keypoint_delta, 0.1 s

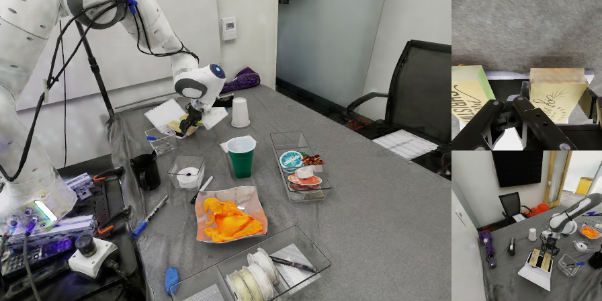R -213 560 1006, -47 83 30, -55 -1 -83, 51. Camera 588, -4 56 83, 100 8 0

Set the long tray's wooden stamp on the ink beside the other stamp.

R499502501520503519495505480
